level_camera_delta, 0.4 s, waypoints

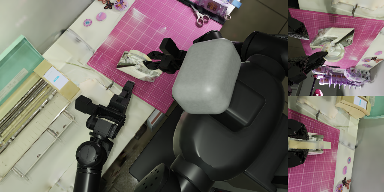R 8 1075 463, -70 63 34, 43 -1 90, 18. L -48 993 313, 30 62 73, 24 -79 57, 38. Camera 1216, 0 96 27, 100 0 0

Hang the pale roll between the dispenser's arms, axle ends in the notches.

R500516500500500499482 L500500499500500500501
